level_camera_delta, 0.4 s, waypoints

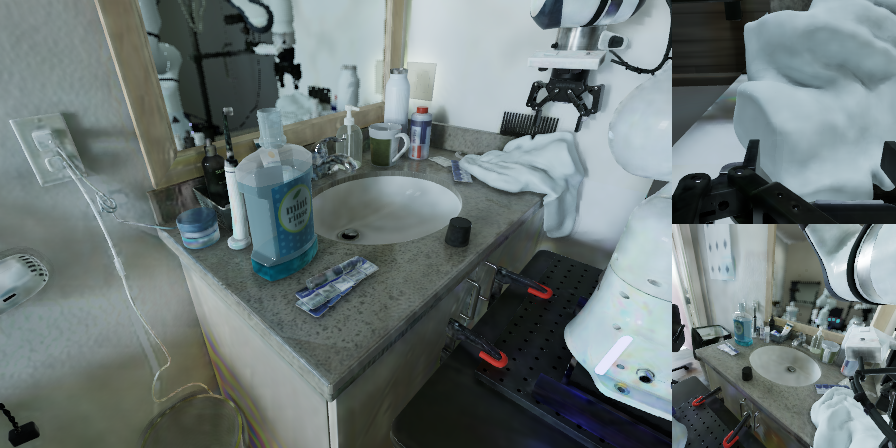R 527 232 843, 3 100 -1, -66 2 75, 88. Camera 371, -1 50 87, 100 3 0

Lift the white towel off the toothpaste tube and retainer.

R500557495500498503500
